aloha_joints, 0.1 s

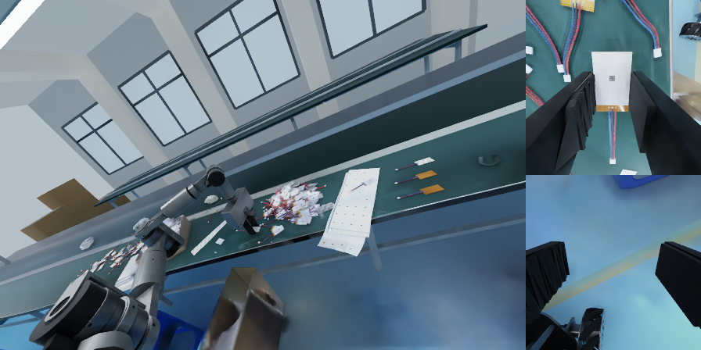R joints 119 -90 -59 -79 11 52 -10, 494 -391 -381, 27 2 -96, 2 -100 -2, 72. L joints -46 5 -4 -95 -90 97 41, 677 548 43, 0 0 -100, -97 -24 0, 27. Base. Head 41 34. Camera 359 15 517, 63 65 -42, 49 -76 -43
[-0.796, 0.081, -0.073, -1.659, -1.576, 1.693, 0.711, 0.38, 2.072, -1.571, -1.037, -1.384, 0.199, 0.901, -0.179, 1.00, 0.000, 0.000, 0.000, 0.721, 0.600]

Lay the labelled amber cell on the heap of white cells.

[-0.797, 0.081, -0.073, -1.658, -1.576, 1.693, 0.711, 0.34, 2.072, -1.571, -1.037, -1.384, 0.199, 0.901, -0.179, 1.00, 0.000, 0.000, 0.000, 0.720, 0.600]
